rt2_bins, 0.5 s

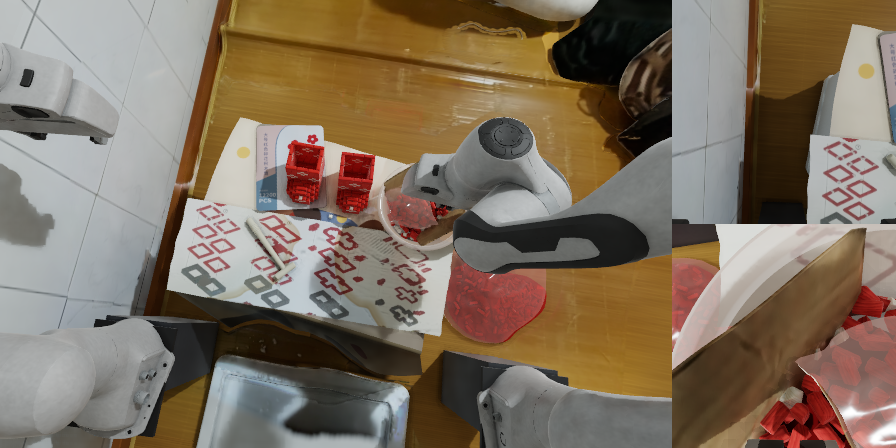R 373 -211 69, -2 0 -100, 14 99 -1, 7. L 331 408 313, 2 -1 -100, 3 -100 1, 78. Camera 114 -10 806, 25 3 -97, 11 -99 0

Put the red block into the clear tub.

0 128 128 128 128 128 128 255 128 128 128 128 128 128 0
